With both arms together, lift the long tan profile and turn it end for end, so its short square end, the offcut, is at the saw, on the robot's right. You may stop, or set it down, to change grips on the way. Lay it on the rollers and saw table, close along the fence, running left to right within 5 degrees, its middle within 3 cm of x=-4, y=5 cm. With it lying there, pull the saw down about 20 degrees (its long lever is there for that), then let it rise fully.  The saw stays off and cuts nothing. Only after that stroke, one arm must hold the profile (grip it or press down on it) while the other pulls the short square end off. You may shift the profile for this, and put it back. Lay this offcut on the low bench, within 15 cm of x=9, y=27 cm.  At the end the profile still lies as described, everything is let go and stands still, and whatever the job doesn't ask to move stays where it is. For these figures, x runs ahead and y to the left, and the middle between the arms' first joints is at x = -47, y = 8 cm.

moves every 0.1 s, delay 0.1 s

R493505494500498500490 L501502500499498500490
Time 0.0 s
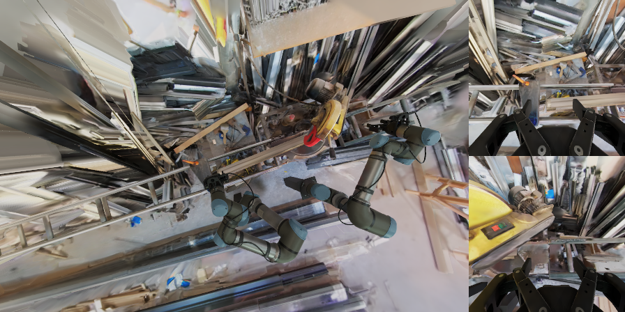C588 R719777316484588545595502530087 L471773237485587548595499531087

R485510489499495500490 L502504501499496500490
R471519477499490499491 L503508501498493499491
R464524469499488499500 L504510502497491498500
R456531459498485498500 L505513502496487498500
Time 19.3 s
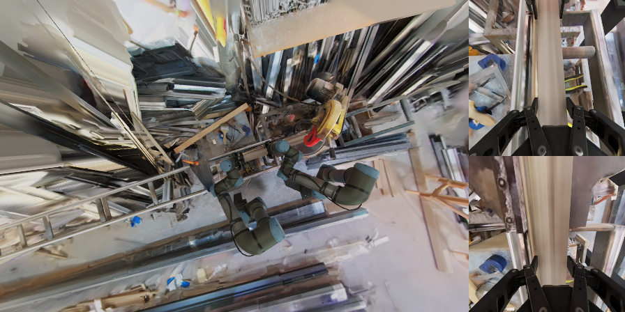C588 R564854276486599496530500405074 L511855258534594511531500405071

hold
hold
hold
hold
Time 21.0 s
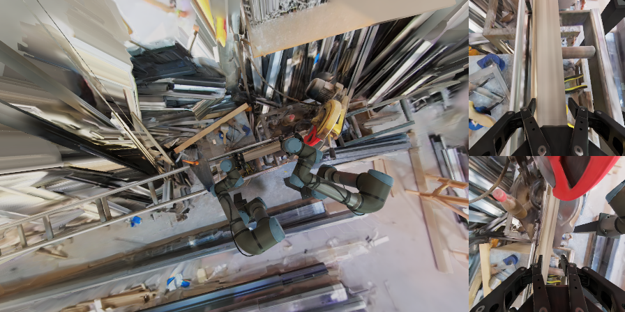C588 R587793280516598509553500415032 L512855258534594511531500405071

R533431505504483495468
R533432506500481499483
R534433507498480502500
R536433507493480507500
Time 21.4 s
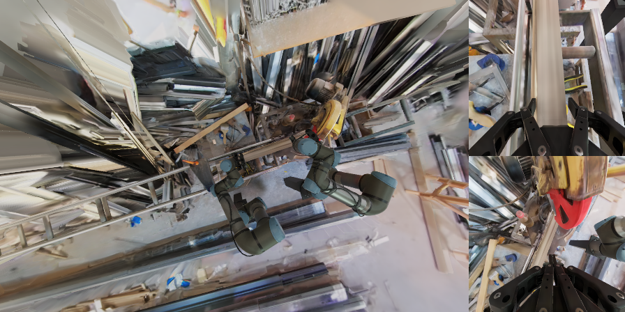C588 R598771282517597515568500427000 L512855258534594511531500405071

R536434505490480509500
R538435503486483511500
R538437500485484510500
R541441491485489510500
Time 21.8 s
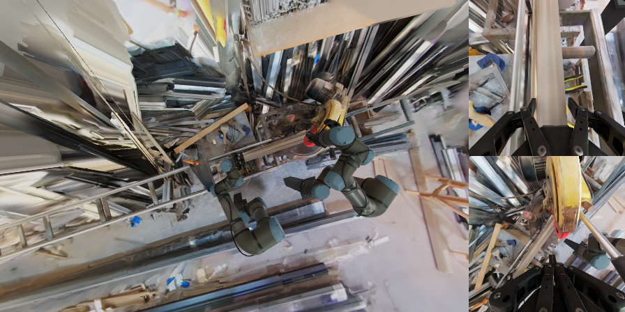C588 R611747283503600505584500445000 L512855258534594511531500405071

R542444483486491509500
R540462473489495506500
R536477469492497504500
R526495471496499501500
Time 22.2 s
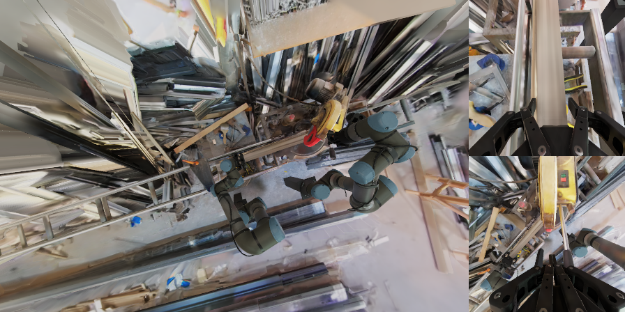C588 R627729275494599487589500454000 L512855258534594511531500405071

R519500477
R508503488
R504502495
hold
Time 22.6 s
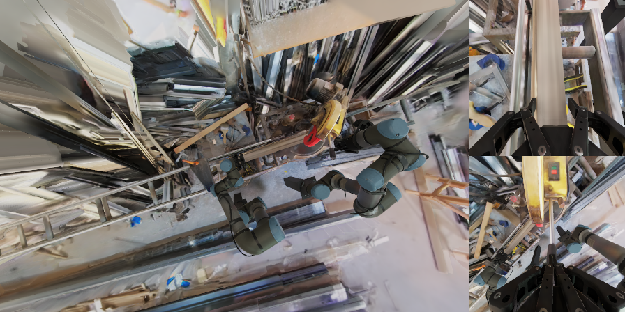C588 R632729269493599486589500454000 L512855258534594511531500405071

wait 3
R499501499
R498502498
R498504496501500500500
R498504495502500500500
R498505494502500499500
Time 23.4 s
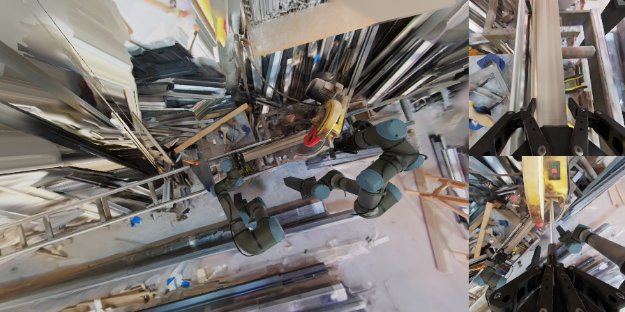C588 R632730268493599487589500454000 L512855258534594511531500405071

R497506494502500499500
R495509491502500498500
R495510490
R493513487503500498500
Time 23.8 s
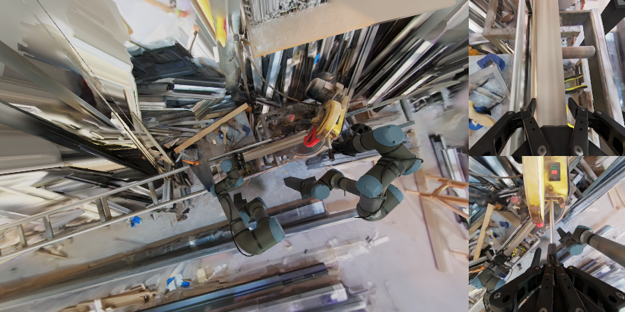C588 R631732267495599490589500454000 L512855258534594511531500405071

R493514486503500498500
R491519482505499497500
R490522480505500497500
R488527477507500496500
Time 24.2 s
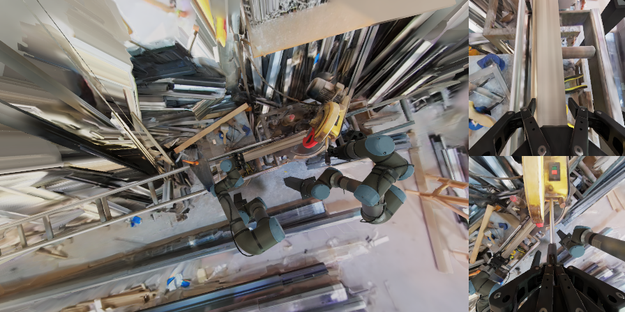C588 R628738260498600497589501455000 L512855258534594511531500405071

R488529476507500496500
R488532475508499495500
R488534475508500495500
R488535477508500495500
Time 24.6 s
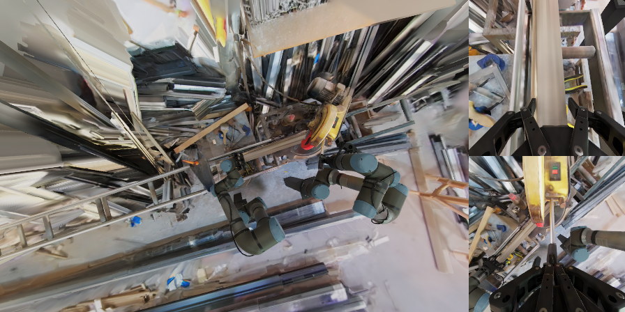C588 R624747253502600506589501455000 L512855258534594511531500405071

R489534478508500496500
R491530482507500496500
R492527484506500496500
R495521488504500497500
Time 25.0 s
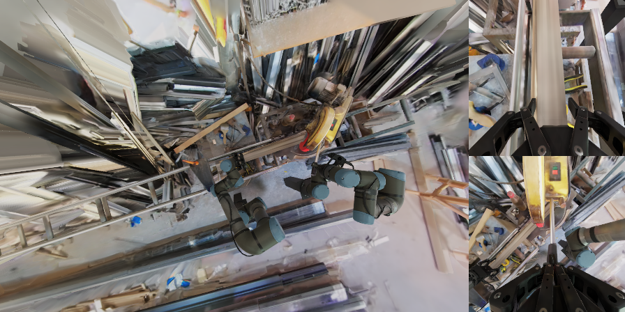C588 R620760245508598517589500455000 L512855258534594511531500405071

R496517491503500498500
R498510494
R498507496501500499500
R500502498
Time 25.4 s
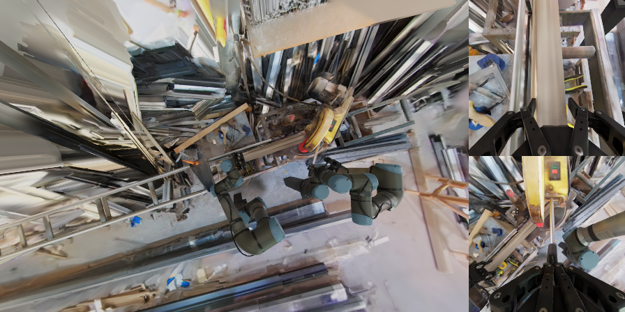C588 R619764243509598520589501455000 L512855258534594511531500405071

R500500500
R502493503498500500500
R503488506496500501500
R506479511494500502500
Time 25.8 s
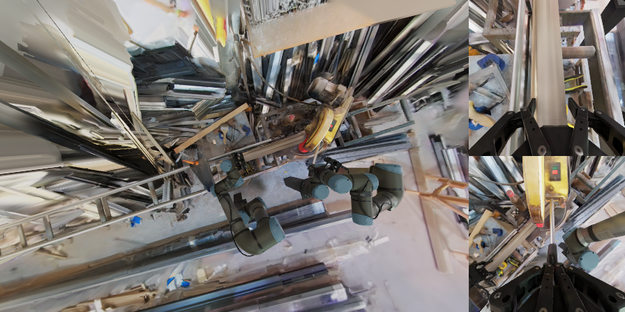C588 R619762244509598519589501455000 L512855258534594511531500405071

R508473514492500503500
R511466520491500504500
R512463523489500504500
R513461526489500505500
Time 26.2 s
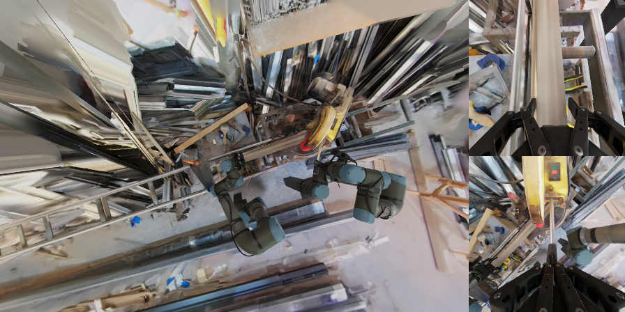C588 R622752250504599510589501455000 L512855258534594511531500405071

R514461528488500505500
R514464528489500505500
R514467528489500505500
R511474523491500504500
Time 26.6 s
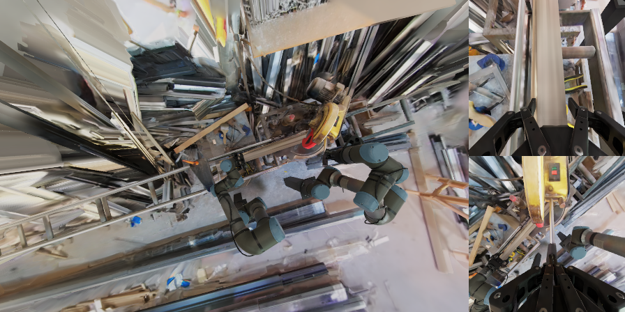C588 R628738260498600497589500454000 L512855258534594511531500405071

R510478521492500504500
R507485515494499502500
R506487513495499502500
R504492509496500501500
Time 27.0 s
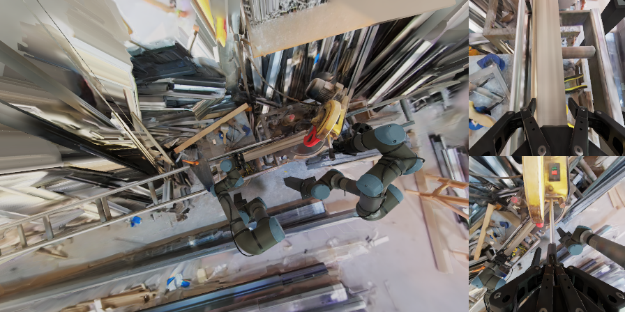C588 R632730268494599488589500455000 L512855258534594511531500405071

R503493508496500502500
R502496505
R500498502
R500500500
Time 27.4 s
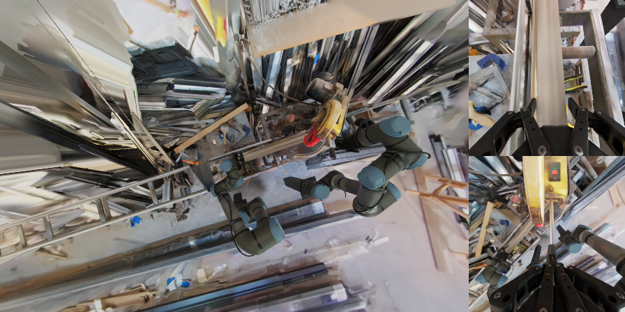C588 R633728270492599485589500455000 L512855258534594511531500405071

hold
R510499503500501500500 L499501500499499501460
R519498505500502500500 L499501501499499501460
R537507510500507500500 L499501502499499501460
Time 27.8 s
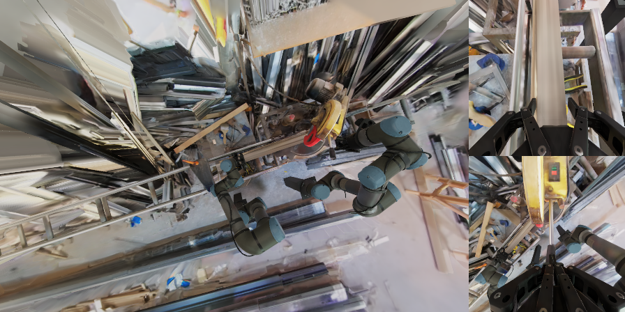C588 R634728271492599485589500454000 L511855258533594511531500405065

R546517514500510499500 L499500502500500500460
R555533518501516499500 L499499501500500500460
R555541518501518499500 L499498500500500500460
R554552513501519500500 L502497500
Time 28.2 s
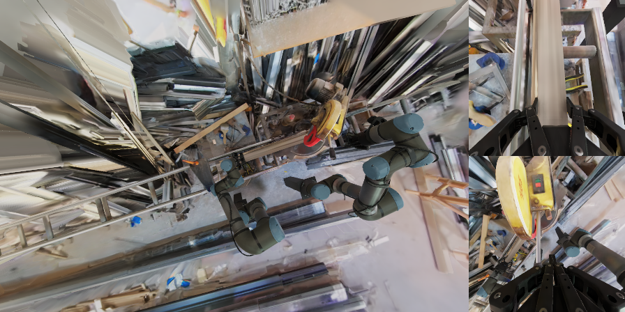C588 R651735276491599487582500442000 L511855258533594510531500405058

R552555509501518499500 L504496500
R548559502501517499540 L508496499500501500490
R546561498501517499540 L511497498
R542564492501516499540 L515498497500503500490
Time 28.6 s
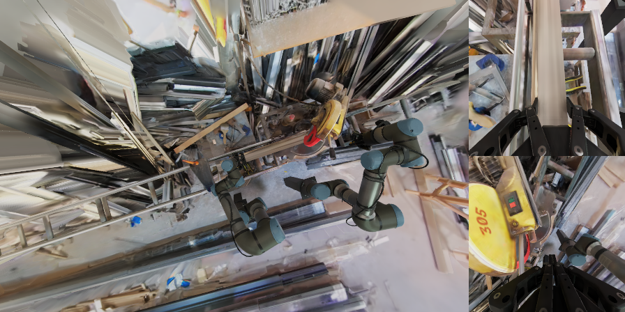C588 R671758279489599490564500423014 L514854258533594510531499405058

R539565490501515499540 L518499497
R534567490501514498540 L522499496501503500490
R531568491501513498540 L524499495500503500490
R526571495502512497527 L525499495500504500490
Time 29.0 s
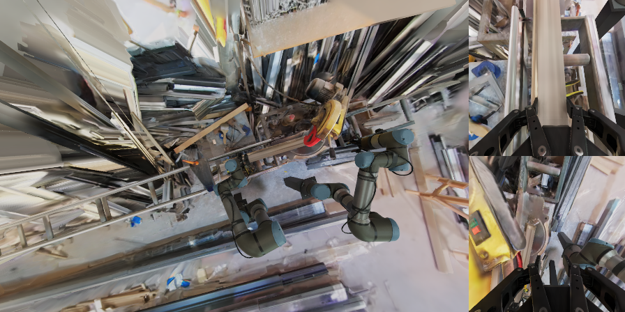C588 R684782276489599494550500413063 L521854256533594509527500404058

R523572498502512497515 L524500495500503500490
R517574505502512496500 L523500496500503500490
R513574509501512496500 L524500495500503500490
R509574514501511495500 L522500496500503500490
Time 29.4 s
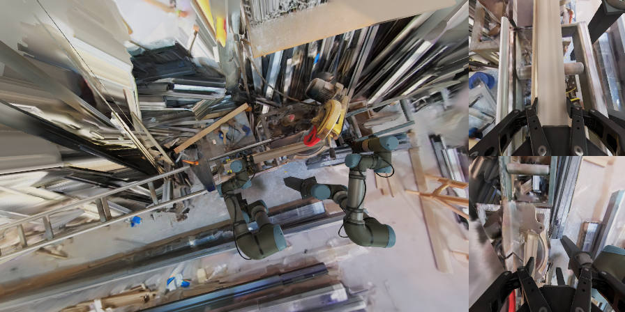C588 R691809277493600498536500407078 L530854254533594507523499403058

R507575516501511495500 L520500496
R505568516501510496500 L516500497500502500490
R504562515501509497500 L515500498
R502544511500506498500 L510500499
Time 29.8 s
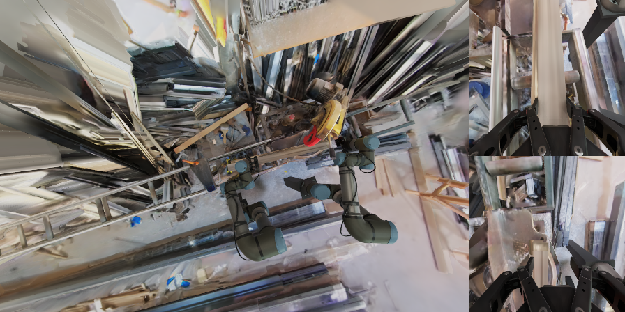C588 R693834282498600500524500403078 L536854253533594507521499402058

R501533507500504498500 L507500499501501500490
R501516503 L503500499
R501508501 L502500499
hold
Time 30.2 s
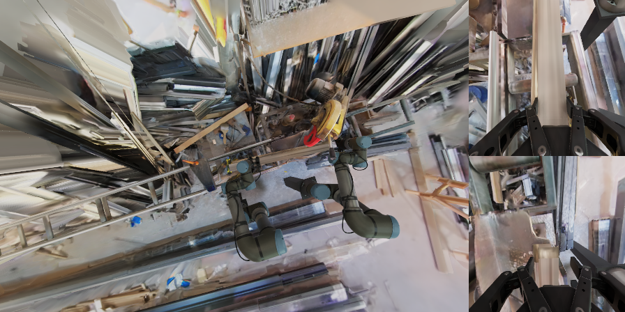C588 R694842284500600500520500402078 L538854253533594507520500402058

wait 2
R500506501
R500512502
R500521503
R500526503
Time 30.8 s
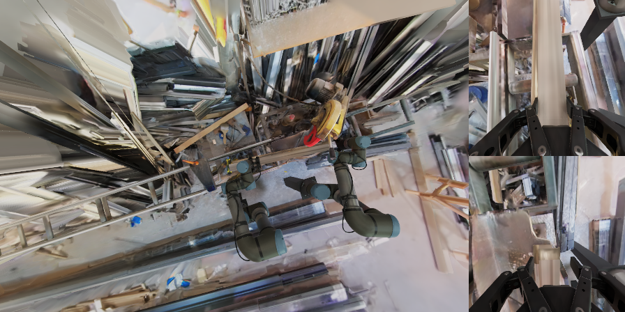C588 R694845285500600500520500402078 L538854253533594507520500402058

R500525503
R500522502
R500516501
R500515500
